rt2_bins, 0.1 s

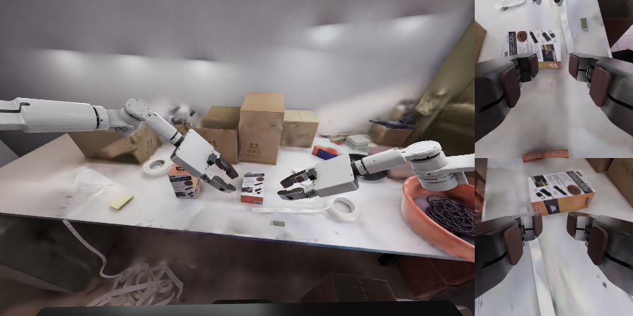R 535 -192 77, 29 68 -67, 91 -41 -3, 54. L 547 28 115, -1 -65 -76, -98 17 -13, 65. Base. Camera 56 2 638, 79 1 -62, -1 -100 -2

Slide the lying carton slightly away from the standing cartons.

0 131 130 126 128 128 128 101 131 128 125 128 128 128 71 128 128 128
